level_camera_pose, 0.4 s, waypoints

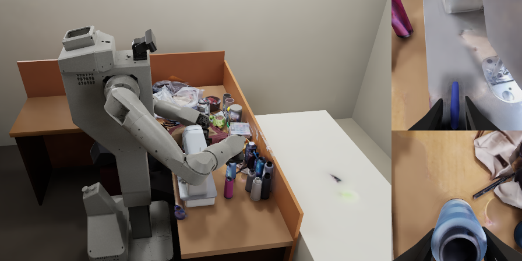R 198 1220 1465, -4 93 36, 99 -1 14, 48. L 41 1249 1585, -6 46 -89, -100 1 7, 23. Camera 1334, 0 56 83, 100 0 0
R550805616496593536599499514048 L510812646494546411400501507023

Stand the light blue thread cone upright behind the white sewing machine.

R545804613492593535597499524044 L509808652494546411400501507024
